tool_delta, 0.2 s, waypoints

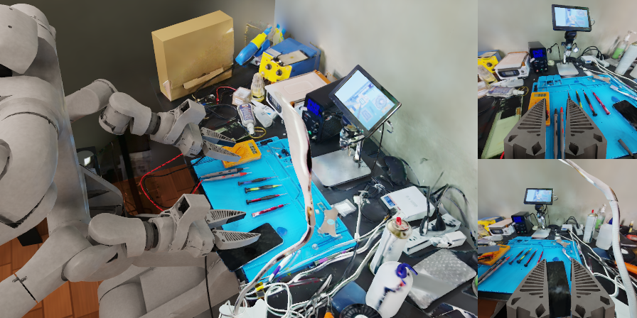R 19 812 594, 80 44 41, 46 0 -89, 59. L -16 829 868, 80 57 20, 24 0 -97, 50. Camera 920, 0 70 71, 100 0 0

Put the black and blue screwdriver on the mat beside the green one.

R500500500499499501501 L498494487500499499510
